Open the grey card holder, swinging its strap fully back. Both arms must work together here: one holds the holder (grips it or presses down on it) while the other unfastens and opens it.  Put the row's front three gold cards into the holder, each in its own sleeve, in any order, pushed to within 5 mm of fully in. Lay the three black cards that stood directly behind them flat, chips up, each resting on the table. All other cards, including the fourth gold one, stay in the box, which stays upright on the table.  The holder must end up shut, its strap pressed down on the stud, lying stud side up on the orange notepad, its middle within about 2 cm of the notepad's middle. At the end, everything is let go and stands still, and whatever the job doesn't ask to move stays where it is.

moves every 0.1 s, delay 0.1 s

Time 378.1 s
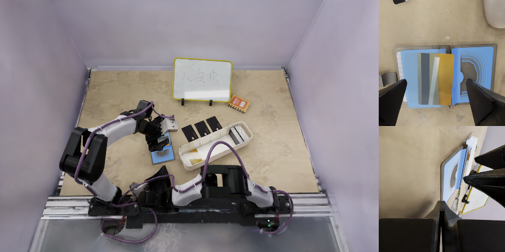C560 R472736333468542585491410542000 L471732363554583512521501402088

L497506514506496501500
L496509509503497502500
L495512506502497502500
L495514505501497502500
L494514504501497502500
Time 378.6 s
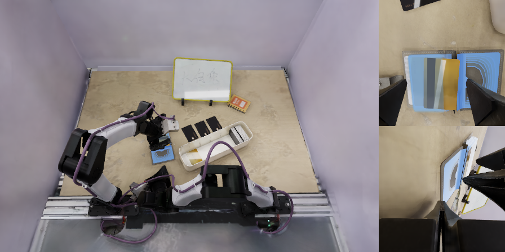C560 R472736333468542585491410542000 L472732365555582518521507403088

L494512503500497502500
L495510504500497502500
L495508505500497502500
L494508504500497503500
L494508503499497503500
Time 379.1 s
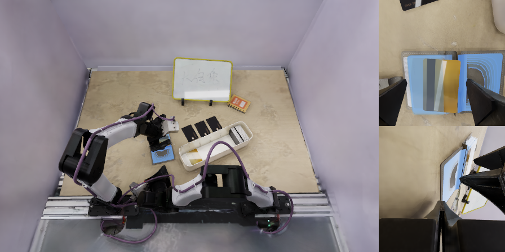C560 R472736333467542585491410542000 L472733366555581518522507403088

L494508503499498502500
L496505502
L497502502
L498500501
hold
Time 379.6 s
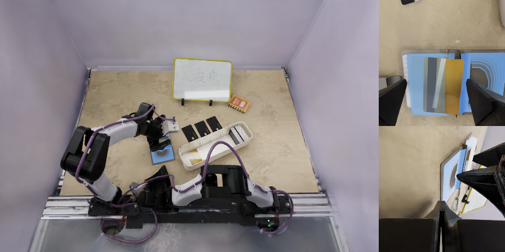C560 R472736333467542585491410542000 L471735366553583518523506403088

hold
L499500502502500501491
L498499503504500501491
L498499504504500501483
L499498506505500501489
L499496507505500501482
L500496506504501501489
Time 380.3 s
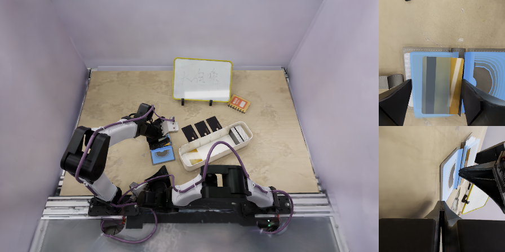C560 R472736333467542585491410542000 L470736367552583521525509404067

L500495506503501500484
L501495504502502500491
L501495504501502500489
L502496502501502500491
L502496501500502500492
